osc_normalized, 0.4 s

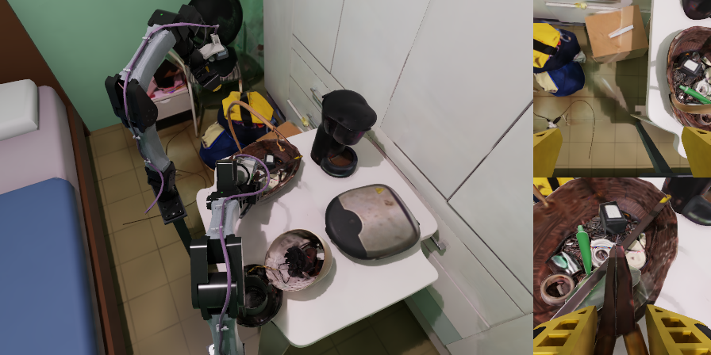R 259 141 123, 61 45 -65, 69 -71 15, 34. L 274 483 299, 46 -1 -89, 2 -100 2, 93. Camera 43 -401 959, 26 53 -81, 90 -44 0

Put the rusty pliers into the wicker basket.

[0.111, 0.333, -0.116, 0.119, 0.012, -0.132, 1.00, 0.000, 0.000, 0.000, 0.000, 0.000, 0.000, -1.00]
